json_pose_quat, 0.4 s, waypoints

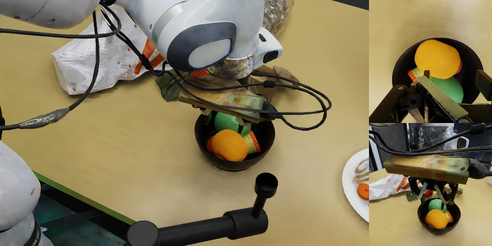R 374 -245 132, 4 2 -100, -19 98 1, 60. Camera -214 -512 863, 56 34 -75, 52 -86 0
{"arm": {"position": [0.374, -0.245, 0.132], "rotation": [0.023, -0.097, 0.995, 0.009], "gripper": 0.060}}

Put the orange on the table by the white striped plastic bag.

{"arm": {"position": [0.378, -0.261, 0.062], "rotation": [0.017, -0.114, 0.993, -0.001], "gripper": 0.083}}
